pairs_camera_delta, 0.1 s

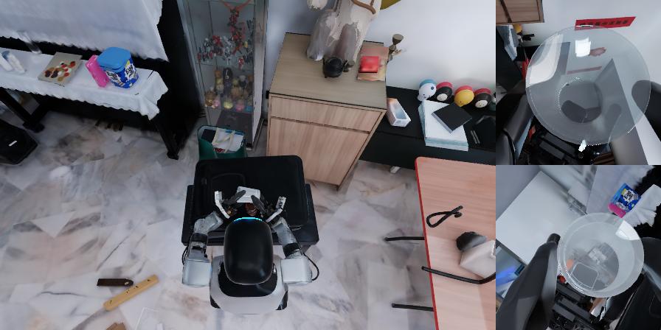R 27 130 1057, -67 -74 8, 25 -13 96, 56. L -10 124 1063, 79 -61 7, -22 -39 -89, 69. Camera 1846, -2 -53 -85

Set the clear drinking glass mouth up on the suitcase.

R: position x=+0 y=+0 z=+0 grip=-11 | L: position x=+3 y=-1 z=+2 rotation rx=+0.1 ry=-0.7 rz=+0.6 grip=+1
